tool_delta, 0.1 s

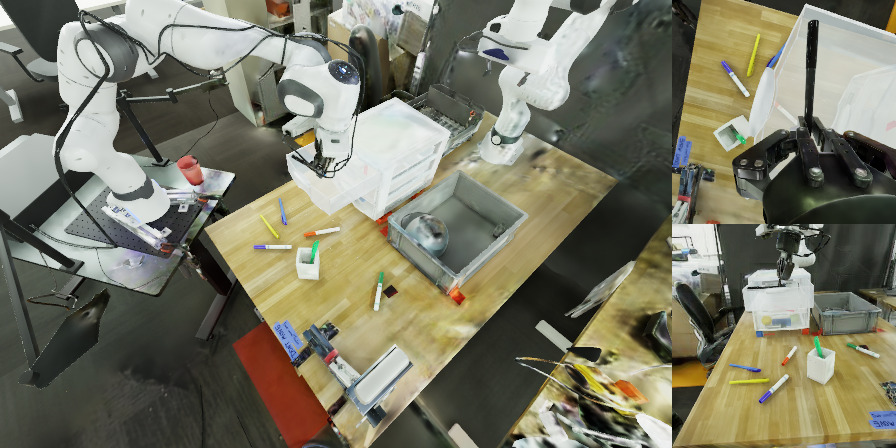R -48 637 662, -19 97 15, 61 -1 79, 10. Camera 924, 0 81 59, 100 0 0

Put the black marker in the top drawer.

R485510517500497502490
